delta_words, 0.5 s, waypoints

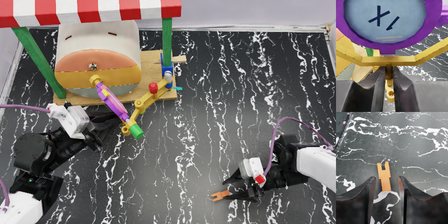R 166 809 168, -93 34 -13, -14 -1 99, 36. L -120 631 300, 78 -8 62, 62 1 -78, 11. Camera 853, 0 90 44, 100 0 0

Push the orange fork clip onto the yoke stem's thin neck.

R down 26 near 4 tipnear 1 cw 1 open 1 L right 0 tipaway 0 close 11
